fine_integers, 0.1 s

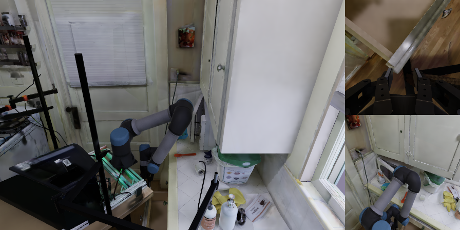R 109 -84 -228, -26 -32 -91, -97 14 22, 36. Camera -518 -1015 969, 61 63 -48, 72 -69 0
10949,-8383,-22817,18273,-20169,937,3610

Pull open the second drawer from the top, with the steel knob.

10468,-8060,-22715,18253,-20185,557,3612
